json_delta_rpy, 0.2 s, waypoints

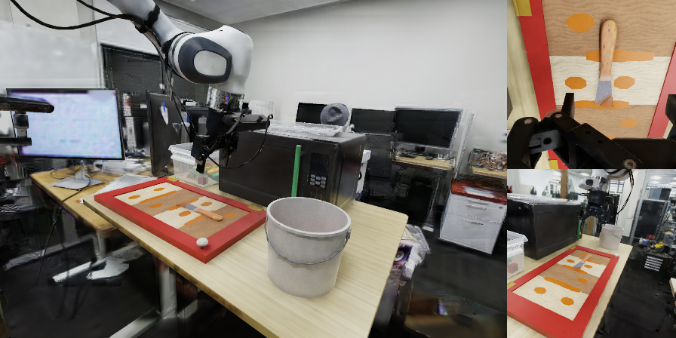R 560 -105 162, 0 22 -97, -100 3 0, 87. Camera 74 -554 354, 81 52 -27, 55 -83 5

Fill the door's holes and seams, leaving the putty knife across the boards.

{"done": true}
